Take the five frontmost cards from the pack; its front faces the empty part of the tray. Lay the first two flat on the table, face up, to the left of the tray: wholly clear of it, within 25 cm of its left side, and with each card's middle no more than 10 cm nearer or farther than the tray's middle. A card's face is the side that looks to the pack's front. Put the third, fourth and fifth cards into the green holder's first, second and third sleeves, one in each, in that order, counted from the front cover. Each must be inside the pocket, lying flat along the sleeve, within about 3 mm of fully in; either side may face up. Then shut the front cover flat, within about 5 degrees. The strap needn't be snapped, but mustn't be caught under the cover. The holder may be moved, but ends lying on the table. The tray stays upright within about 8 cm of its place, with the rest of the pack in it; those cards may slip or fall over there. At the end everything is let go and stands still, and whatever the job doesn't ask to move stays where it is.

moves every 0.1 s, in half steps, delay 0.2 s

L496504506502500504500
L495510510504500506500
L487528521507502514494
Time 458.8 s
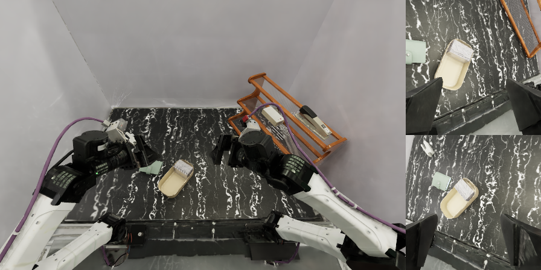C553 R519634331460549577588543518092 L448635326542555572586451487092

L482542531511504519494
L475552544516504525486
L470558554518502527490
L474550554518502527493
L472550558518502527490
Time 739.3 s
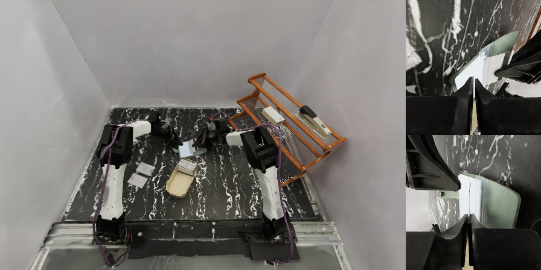C553 R487702386417548529552585511002 L468701387573567515565425515000

R495518484494498496500
R497518484494498496500
R497516484494498496500
R497516484494498498500
R499516484494498498500
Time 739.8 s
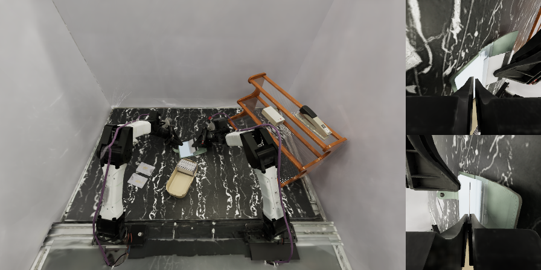C553 R487702386417548529553584511002 L468701387573566515565425515000

R499516484494496498500
R499516484494498498500
R501516484494498496500
R501516486494498496500
R501516486494498496500
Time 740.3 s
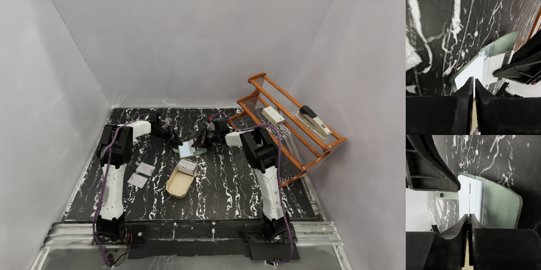C553 R487702386417548529552584511002 L468701387573566515565425515000

R501516486492498497500
R501516486494498496500
R501514486494498496500
R503514486492498497500
R503514486492498497500
R503514486492498499500
R503514486492498499500
R503514486494498498500
R503514488494498498500
R507512489492498499500
R510510493492500497500
R510508495492500497500
R510506495492500497500
R510504497492500497500
R510502499492500499500
R510500501494500498500
R510498503494500498500
R510498503494500498500
R510498503494500498500
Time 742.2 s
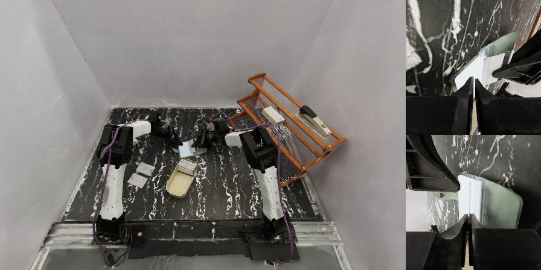C553 R486702386417548529553584511002 L468701387573566515565425515000

R510498503494500498500
R510498503
R510498501
R510498501
R510498501
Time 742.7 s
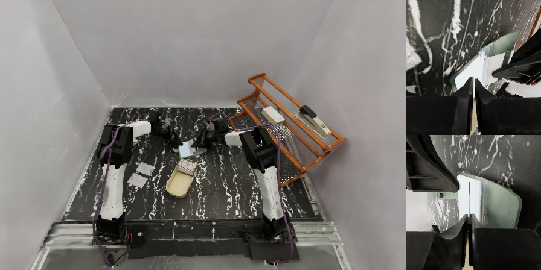C553 R486702386418549528553584510002 L468701387573566515565425515000

R508498501
R508498501
R508498503
R506498504
R504498506
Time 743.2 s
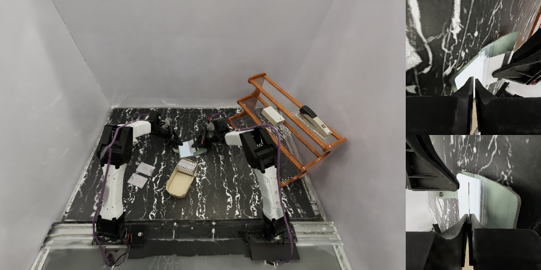C553 R487702385417550527553584509001 L468701387573566515565425515000

R502498506
R502498504
R500496504
R500498504
R500498504
R500498504
R500498504
R500498504
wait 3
R500498502502500500514
R500498502502500500506
R498494504
R495482510506500504500
R497484510504502504500
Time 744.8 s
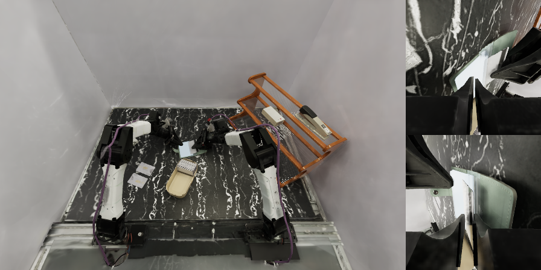C553 R487704384418552525555583508010 L468701387573566515565425515000

R497486510504502504500
R497486510506502504500
R497486510506502502500
R497486508506502502500
R497486508
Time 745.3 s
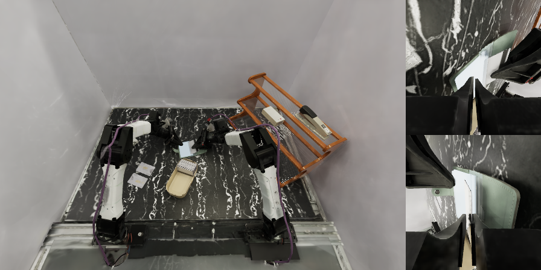C553 R487704384418551525554584508007 L468701387573566515565425515000

R497486508
R497486508
R496488506
R496488506
R505488508
R513490507
R517490507502500502505
R521490507502500502505
R523490506
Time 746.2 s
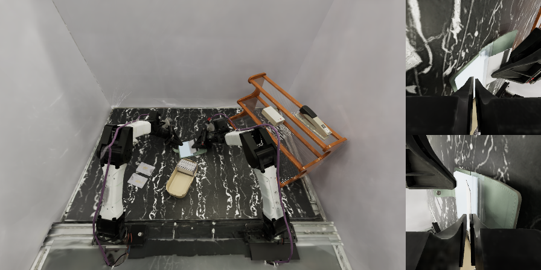C553 R487703385418550526554584508006 L468701387573566515565425515000

R522490502
R518490497
R514488493500494502500
R509488489498494502500
R505488488498494502500
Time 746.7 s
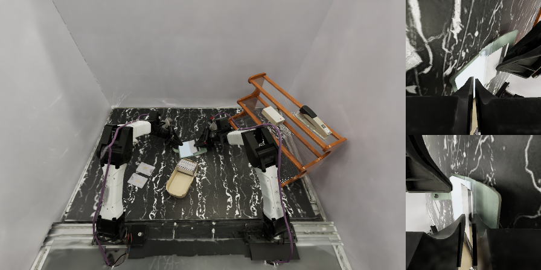C553 R491704388419551529555583508010 L468701387573566515565425515000

R503488486496494502500
R503488486496494504500
R503488486496494504500
R503488486496494504500
R503488486496494502500
R501490488496494502500
R499492490
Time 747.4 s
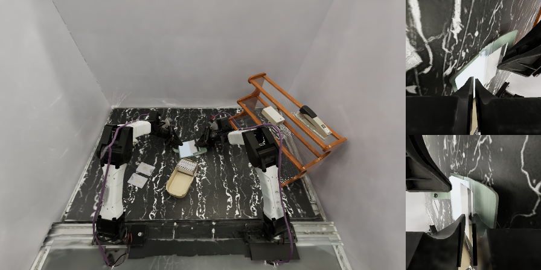C553 R492703388419550529555583509010 L468701387573566515565425515000

R497498492
R498500496
hold
hold
hold
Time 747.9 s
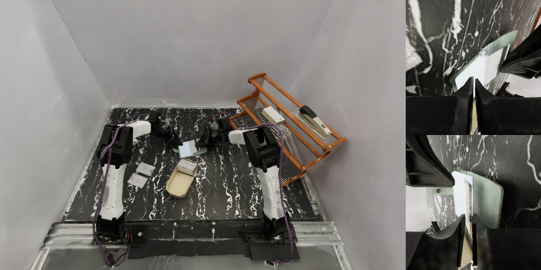C553 R492702386418550526554584509010 L468701387573566515565425515000

hold
R498502502
R500502502
R500504500
R502504500
R500504500
R500504500
R500506498
R502506498
R502506496
R502508496
R502508496
R500506498
R500504498
R500504498
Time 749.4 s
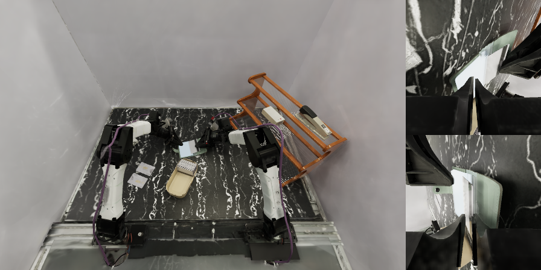C553 R492703386417550525554584508010 L468701387573566515565425515000

hold
hold
R498498504
R500498504
R500498504
hold
